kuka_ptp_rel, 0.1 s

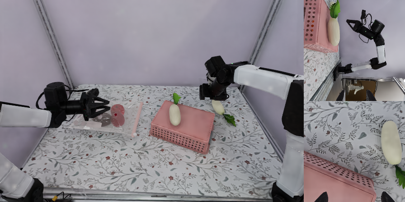R joints 21 110 93 -46 9 21, 447 -251 158, 49 2 -87, -2 -100 -3, 65. L joints -6 89 39 38 73 -80, 314 200 225, 16 -99 -6, 2 -6 100, 26. Camera -181 6 668, 76 2 -64, 2 -100 -1

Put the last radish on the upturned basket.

R: PTP_REL {A1 -1.77, A2 0.57, A3 0.00, A4 0.77, A5 -0.81, A6 -1.60}
R: GRIP(65.2)
L: GRIP(26.0)
